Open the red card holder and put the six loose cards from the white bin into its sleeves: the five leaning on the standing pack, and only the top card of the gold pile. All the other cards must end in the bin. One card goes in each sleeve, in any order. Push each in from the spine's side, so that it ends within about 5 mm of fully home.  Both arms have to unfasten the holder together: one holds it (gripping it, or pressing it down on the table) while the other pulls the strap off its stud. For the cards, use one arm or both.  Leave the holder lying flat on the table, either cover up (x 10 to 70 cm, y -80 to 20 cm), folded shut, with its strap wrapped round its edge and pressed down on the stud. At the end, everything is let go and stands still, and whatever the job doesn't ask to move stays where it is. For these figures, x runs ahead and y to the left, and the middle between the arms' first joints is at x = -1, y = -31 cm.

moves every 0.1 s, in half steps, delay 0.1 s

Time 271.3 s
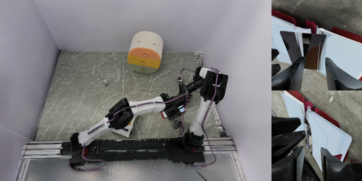C558 R576726368426562474558579521026 L567732360539591516415542470029

L515482506499500492500
L510480503499500494500
L510478503499500494500
L504478501499500494500
L500478500501500492500
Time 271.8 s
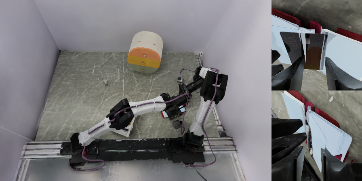C558 R576726368426562474558579521026 L567731360539591516414542470029

L498482500501498492500
L494478499501498492500
L490478497501498492500
L488478496499498494500
L488480496
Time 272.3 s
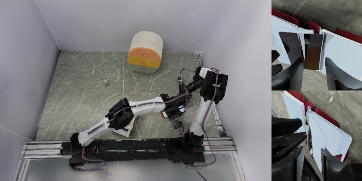C558 R576726368426562474558579521026 L567732360541590516415544470029

L492482499
L492484499
L492486499
L492486499
L492486497
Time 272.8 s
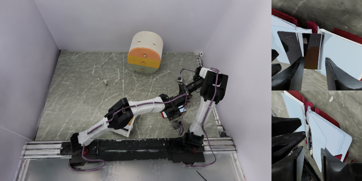C558 R576726368426562474558579521026 L566732359541590516415544470029

L492486497
L492486497
L494486497
L496488497
L500488498
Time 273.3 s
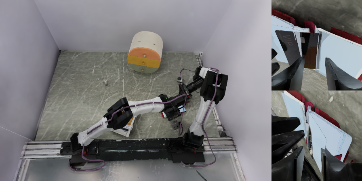C558 R576726368426562474558579521026 L566732359541590516415544470029

L500488498
L504488499
L504488501
L504488501
L504488503
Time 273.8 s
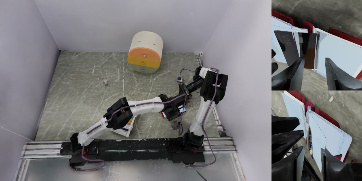C558 R576726368426562474558579521026 L565732358541590515415544469029

L506488503
L505488505
L505488505
L505488505
R502504500500500500493 L505490505
R504506503500500500493 L506490503
R506508503500500500488 L505492505
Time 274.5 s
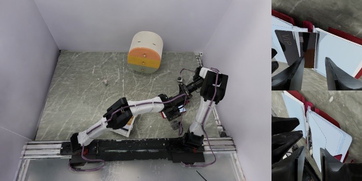C558 R576726368426562474558579521020 L565731358541590515415544469029

R508512503500500500493 L506494503
R509514505500500500490 L505496505
R509516505500498500494 L506496503
R507516505 L505496505
R505516505 L505496505
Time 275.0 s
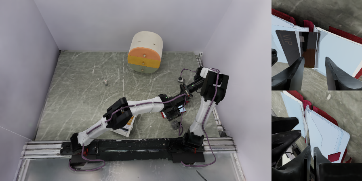C558 R577726368425562475558579520006 L565731358541590515416544469029

R505516505 L503496505
R505516505 L504498503
R505516505
R505512505
R503510505
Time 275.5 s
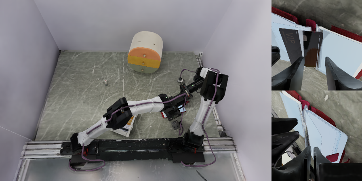C558 R577726368425561473558580519007 L566730358542590515416544469029

R503508505
R503508505
R503508505
R503506505
R503506505
R504506503
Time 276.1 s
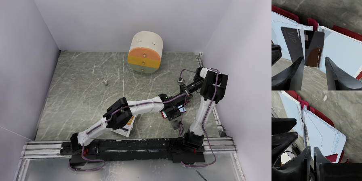C558 R577727368425561473557580519007 L566730359542589516416545469029

R502506502
R502504502
R502504502
R502504502
R500504502
L500504500
L500506500
L500510500
L502512500
R498498500500502500505 L504512501
R496496497 L506512501
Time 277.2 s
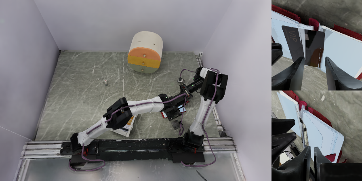C558 R578728369426562474558578521008 L566730359543589516416546470029

R492492497500502500509 L508514503
R491488493498500502507 L504522503
R489486492498500502511 L500536500497500508500
R491486491498500500508 L496548497496502512500
R495486491498500500506 L494556497494502515500
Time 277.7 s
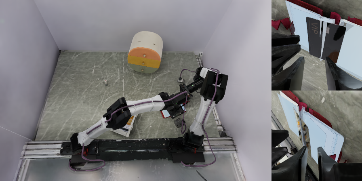C558 R577727369425561474557579520021 L571723361548586518420552471029

R495490493 L492558497494500515500
R497490493 L489558494493500517500
R497490493 L483560491493502517500
R497490493 L481558491493502517500
R497490493 L479558491494500515500
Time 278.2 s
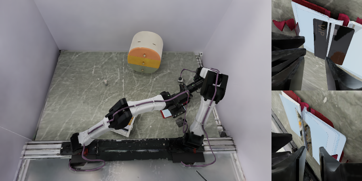C558 R577727369425561474557579520022 L572723361548586518419551471029

R497492493 L481558491494502515500
R497492493 L483558491494500515500
R497492493 L483554493494500513500
R497492495 L487542492496502512500
R496492497 L492516497
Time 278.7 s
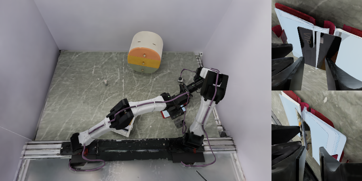C558 R577727369425561475558579520022 L570730360543589516416546470029

R496492497 L496504497
R499494496 L496504499
R499494496 L498504498
R499494496 L498502498
R499494496
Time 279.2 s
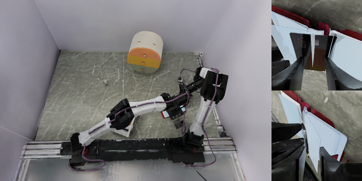C558 R577727369426562474558578521022 L569730360542589516416545470029

R500494498
R500494498
R500494498
R500494498
R500496498
R500496498
R500496498
R500496498 L494496497
R498496498 L490490497
R500498500500502500494 L483490493
R502500502500502500494 L479492491
R504502503500502502495 L477490491
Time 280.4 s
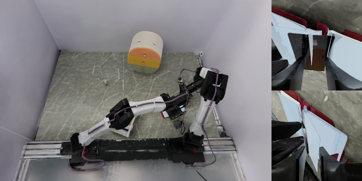C558 R577727368426562474559578521018 L567731359541590515415544471029

R504504503500500502493 L487490494
R505508505500500502493 L487492494
R507510505500502502491 L487498494
R509514507 L489502494
R507514505 L489502494
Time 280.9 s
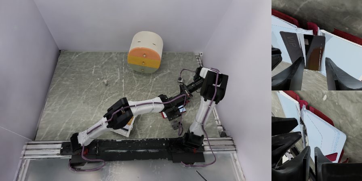C558 R577727368427563473559578521007 L567731359543589516416546472029

R507512507 L489502494
R507514505 L489502494
R507514505 L489502494
R507514505 L489502494
R507514505 L489502494
R505514505 L489502494
R505512505 L489502494
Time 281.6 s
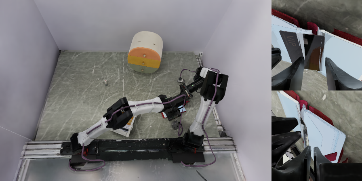C558 R577727368426561473558579519007 L567731359544588517416547472029

R505512505 L491502495
R503510505 L492502497
R503510505 L494500497
R503510505 L496500497
R503508505 L496500497
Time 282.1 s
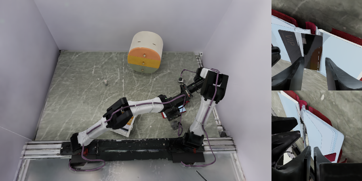C558 R578727368425560474557580518007 L566731359543589516416546472029

R503508505
R503508507
R501508506
R501506504
R501506504
R502504502
R502504502
R502504502
R502504502
R502504502
R502504502
R502504502
R502504502
R502504502
R502504502 L506500501
R502504502 L510500501
L514500504
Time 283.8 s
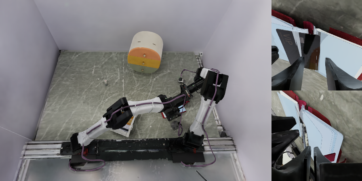C558 R578727368425560474557580519007 L565732358542589516416545471029

L519500507
L527500512503500494500
L532498515505500493500
L536498515505500491500
L538496518508500489500
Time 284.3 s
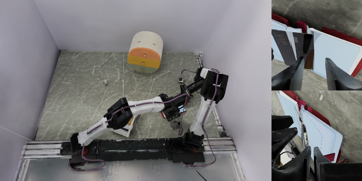C558 R578727368425561474558580519007 L564732357538592513414540469029

L536496517508500489500
L534496517508502489500
L534496517508502489500
L534496517508502489500
L534496517508502489500
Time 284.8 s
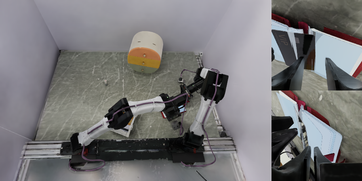C558 R578728368425561474558579519007 L564732358537592513414540468029

L534496517508502487500
L530496514508502489500
L525498512507502491500
L519498509507502493500
L513498508505500495500
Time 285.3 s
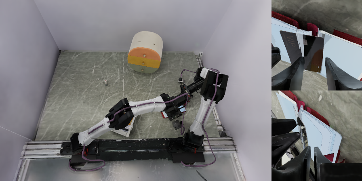C558 R578728369425561474558579519007 L567732359541590514415543469029

L507498507
L505498507
L505498505
L505498505
L505498505
L505498505
L505498505
L505498505
L506498503
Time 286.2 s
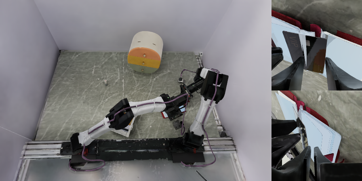C558 R578728369425561474558579520008 L568732359541590515416544469030

L506500503
L506498503
L506498501
L504498501
hold
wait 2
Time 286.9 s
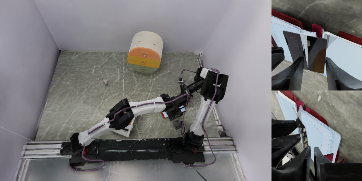C558 R578728369425561474558579520008 L568731359542589516416545469030

hold
hold
hold
hold
hold
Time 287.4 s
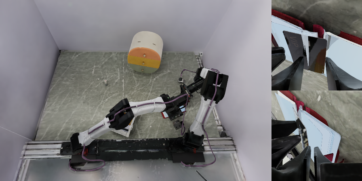C558 R578728369425561474558579520008 L569731360543589516416546470030

R496496499
R496494499
R496494499500500500505 L500498500
R494492499500500500505 L504496501
R494492497 L508496501
R496494497 L502494498497500506500
R496494497 L498488498495500507500
R496494497 L500488498495500505500
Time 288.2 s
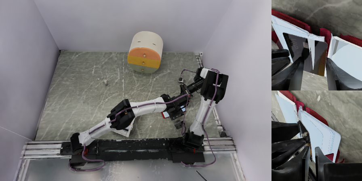C558 R578728369425561474558579519010 L571732361543589517416546471030

R496494497 L502486498
R494494497 L506484499
R494494497 L508482501
R494494497 L510480501
R494494497 L508480501
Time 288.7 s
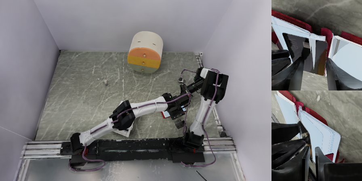C558 R578728369425561474558579519010 L572732361541590516415544470030

R494494497 L506482499
R494494497 L504482499
R494494497 L504482499
R494494497 L502482498
R494494497 L501484496
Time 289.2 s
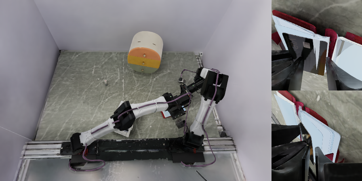C558 R578728369425561474558579519010 L573731361541590516415544471030

R494494497 L499484496
R494494497 L499486496
R494494497 L496486497
R494494497 L494490497
R494494497 L494492499
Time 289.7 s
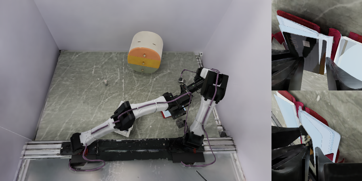C558 R578728369425561474558579518010 L573731361542589515416545471030

R494494497 L494492499
R494494497 L494494499
R494494497 L494494499
R494494497 L494494499
R494494497 L494494499
R494494497 L496494499
R494494497 L496494499
R494494497 L496494499
R494494497 L496494499
R494494497 L496494499
R494494497 L496494499
R494494497 L498494500
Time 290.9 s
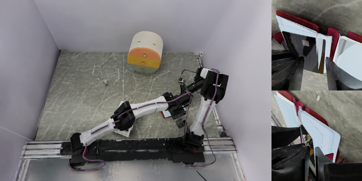C558 R578728369425561474558579518010 L573731361542590515415545471030

R494494497 L498494500
R494494497 L498494500
R494494497 L500492502
R494494497 L500496500
R494494497
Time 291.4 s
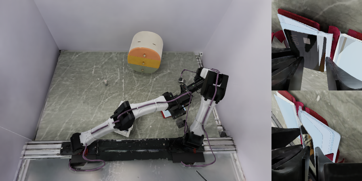C558 R578728369425561474558579518010 L573729361542589515416545471030

R494494497 L500504500
R494494497 L500504500
R494494497 L500502500
R494494497 L502500502
R494494497 L504500503
R494494497 L506502503
R494494497 L502520502
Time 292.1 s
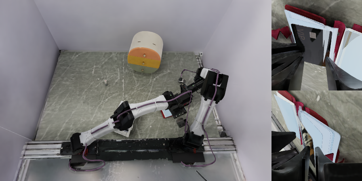C558 R578728369425561474558579518010 L574725361544588516417547471030

R494494497 L494542499497498508500
R494494497 L492554497497498510500
R494494497 L492558497496498512500
R494494497 L492558497497500510500
R494494497 L492556499497500510500
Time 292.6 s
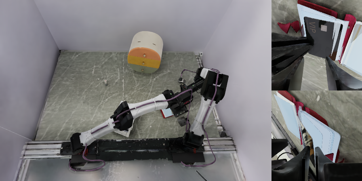C558 R578728369425561474559579518010 L575723362546587516418548471030

R494494497 L492546499499500508500
R494494497 L500524500
R494494497 L504510503
R494494497 L506500503
R494494497 L506496503
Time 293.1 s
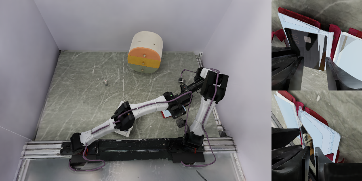C558 R578728369425561474559579518010 L573729361542590515416544470030

R494494497 L504496503
R494494497
R494494497
R494494497
R494494497
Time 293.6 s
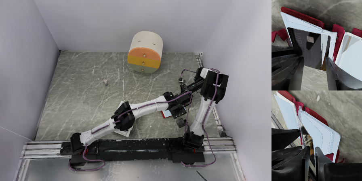C558 R578728369425561474559579518010 L574729362543589516416546470030

R494494497 L500502498
R494494497 L500506500
R494494497 L502506500
R494494497 L504506503
R494494497 L506506501
R494494497 L506506501
R494494497 L502506500
R494494497 L502506500
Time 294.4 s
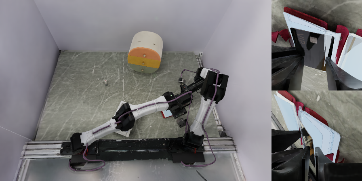C558 R578728369425561474559579518010 L574729362543589516416546470030

R494494497 L502506500
R494494497 L502506498
R494494497 L502506500
R494494497 L502506500
R494494497 L502506500
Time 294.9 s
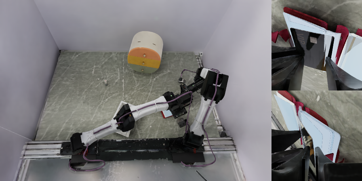C558 R578728369425561474559579518010 L574729362543589516416546470030

R494494497 L502506498
R494494497 L502506498
R494494497 L500506500
R494494497 L500506500
R494494497 L500506500
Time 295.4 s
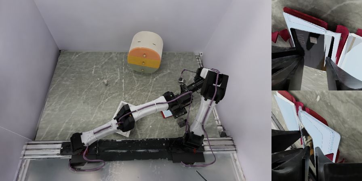C558 R578728369425561474559579518010 L574729362543589516416546470030

R494494497 L502506498
R494494497 L500500500501500496500
R494494497 L500496500501500492500
R494494497 L492482497504500486500
R494494497 L487466492507502477500
R494490497 L471446488508502473492
R495488495 L458424484508500471492
R495488495 L466396487509500469494
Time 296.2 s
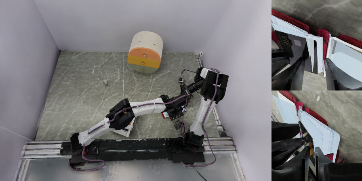C558 R578728369425561474559579518010 L570732360547586518418550472025

R495486495502498502507 L454384485506500475495
R493484495502498502507 L455372488506498475495
R493484493502498500506 L443368486505498477500
R495486493 L459376492505498479500
R491484493502496500506 L455380491505498479495
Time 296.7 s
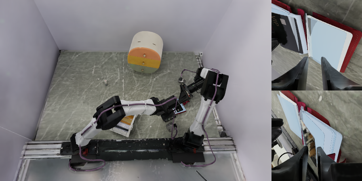C558 R578727369425561474558580518015 L559725355551584519420554474018

R490482488502496500506 L445388490505498482495
R486482488502498500505 L424398481502498486500
R488484488 L441404488502498486500
R484482486500498500506 L439400487502496484500
R478480483498498502506 L431408486502494486500
